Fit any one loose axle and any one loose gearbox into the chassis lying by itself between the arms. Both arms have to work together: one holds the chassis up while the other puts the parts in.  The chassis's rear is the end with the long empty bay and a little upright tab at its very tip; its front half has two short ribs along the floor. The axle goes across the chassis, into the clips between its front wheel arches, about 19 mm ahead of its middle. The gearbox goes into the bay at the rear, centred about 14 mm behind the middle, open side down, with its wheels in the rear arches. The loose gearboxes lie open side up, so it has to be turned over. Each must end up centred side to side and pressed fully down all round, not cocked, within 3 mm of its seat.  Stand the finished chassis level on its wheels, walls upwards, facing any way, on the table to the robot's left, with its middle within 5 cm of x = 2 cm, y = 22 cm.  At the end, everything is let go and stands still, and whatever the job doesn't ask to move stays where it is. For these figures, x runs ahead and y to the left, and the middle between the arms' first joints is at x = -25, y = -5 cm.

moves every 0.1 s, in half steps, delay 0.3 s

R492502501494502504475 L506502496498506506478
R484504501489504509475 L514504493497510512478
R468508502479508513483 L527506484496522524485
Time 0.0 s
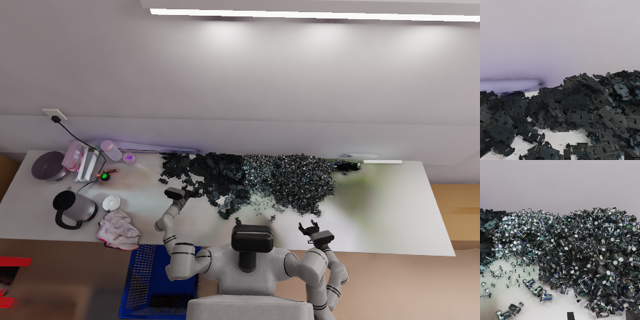C562 R583829334479558579597502524064e570772227 L423830384522559578596499474065e430791274

R458514503469512520500 L537510478494532532500e459486483
R444518504461514523500 L548514469493544543500e443480486
R436520502455518523500 L546516463491552551500
R426520505449522523500 L560518460491564553500
R422520507445526524500e546564627 L570518459491572553500
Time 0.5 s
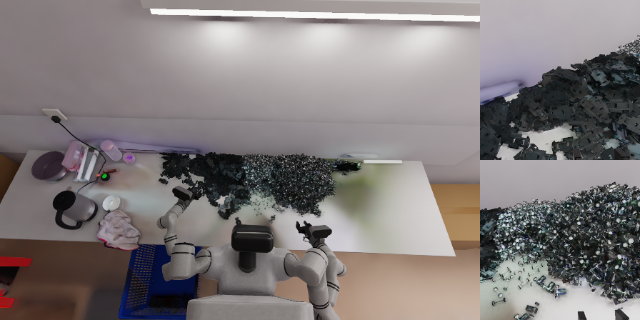C562 R576831334477569569597521511039e574773231 L431832380525566571588516455043e426790273

R421518511445530520500e536558652 L573518457491580551500
R421518511447530515500 L575518457491586551500
R423516511449530511500 L577518457493590545500
R422514509450530509500 L579516457492592539500
R432512508458526507500e488498617 L573516457492590531500
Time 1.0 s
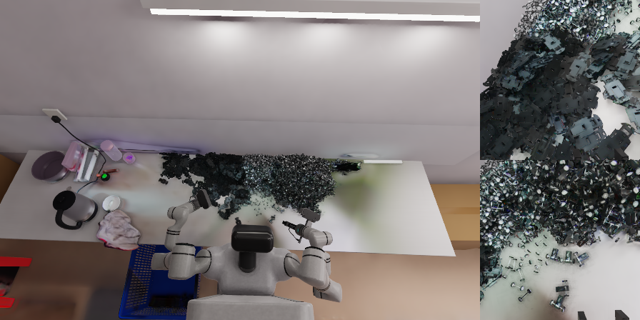C562 R557838334473590535586539467039e583786257 L449838368528583547530539413043e416785281

R440510506464522504500e496486592 L576514461494588524500
R466508504476514500500 L568514464495580518500
R474504504484508499500 L566512466495576512500
R486502501492504501500e514488525 L554510472495564508500
R496498502e531486512 L549506477494554504500
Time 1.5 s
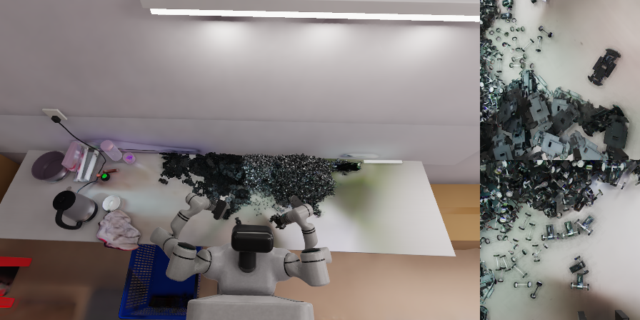C562 R541842335473596506570524433039e579789287 L468843356529594517446531422043e413778302

R506500502 L535504484496538502500
L523502488498524500500
Re516492505 L512502493498512500500
Re516492505 L506500498
hold
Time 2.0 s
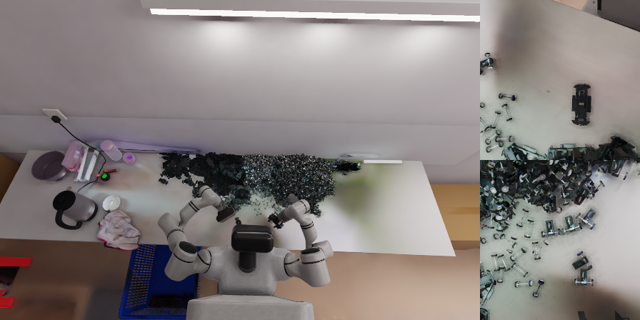C562 R539842336473596502568521430039e581787292 L479845350527596500415524454043e419774314

hold
hold
hold
hold
hold
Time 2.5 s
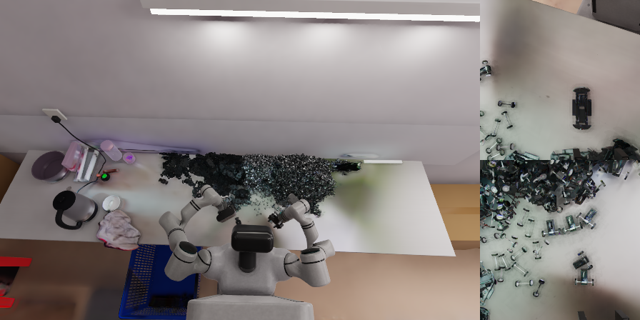C562 R539842336473596501569521430039e583786293 L480846350527596498412524458043e420773315

hold
hold
R498508504500500494500 L509508491500500506500
R497518508499500486500 L517516485501500512500
R491532517499500478500 L534524472503500522500
R489542523500498472500e475486552 L544532465504500530500
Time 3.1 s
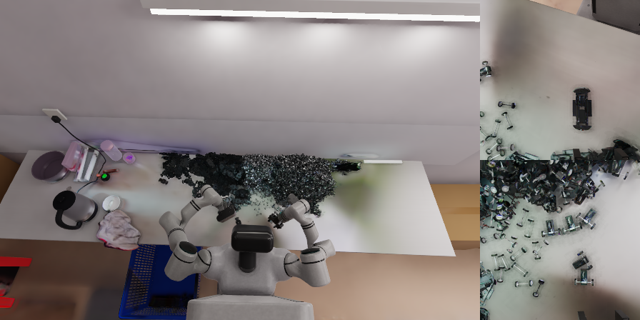C562 R539843336473596501569520430039e583786294 L481846349526596498412523458043e422774316

R487546523500498472500e475484554 L552538465502504526500
R496548524500498472500 L546542469502504524500
R495538516501498484500 L529534480501502516500
R493526509502498494500 L517526489500502506500e525490512
R498518502e509492511 L504520500e501486516
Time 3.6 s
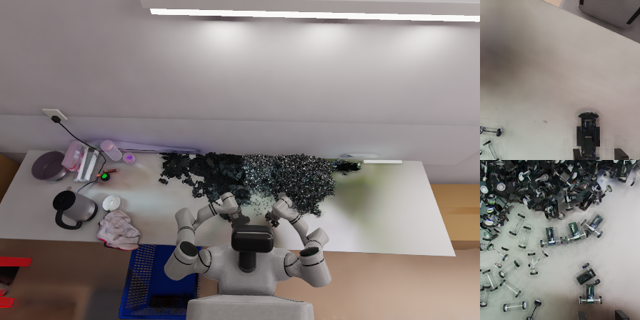C562 R538853339495600499571503430039e578784302 L489854342505600499410504457043e436776319

R498512500e515488513 L500512504
R502504504 L498504506
R502500502 L498502504
R500500500 L498502504
L498502504
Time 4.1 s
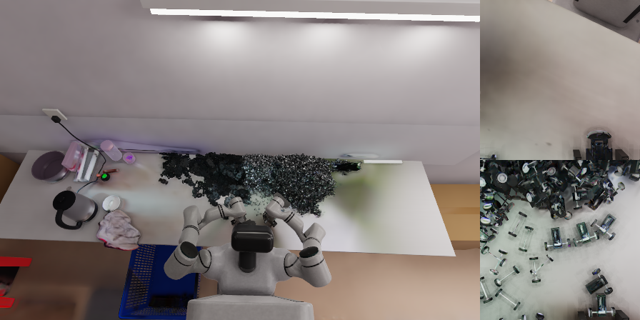C562 R537858341500600500572500430039e575782306 L492859339500600499409500459043e443775321

L498502504
L498502504
L498502504
L498502504
L498502504
L498502504
L498502504
L498502504
L498502504
R500500500500500500487 L498502504502500500460
R500500500500500500487 L498502504502500500460
R500500500500500500491 L498502502500500500470
L498500502500500500473
L498500502500500500473
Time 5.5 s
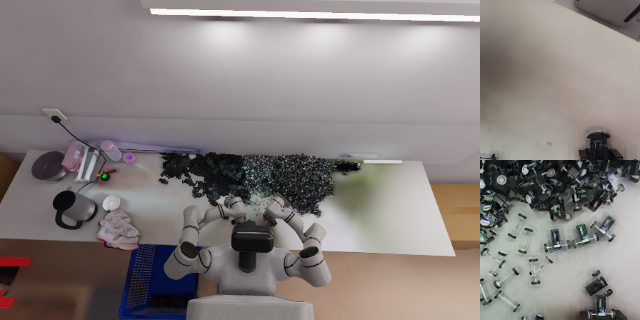C562 R537858341500600500572500430032e576782306 L492860340500600500409500459030e443775321

L500500500500500500473
L500502500
hold
R500488500 L500490500
R500476500 L500480500
R496458498501496508500 L504462500500490494490
R492446497501490514500 L508450499499480488490
R491452491501484522500e550486493 L508452499497468478490e448492499
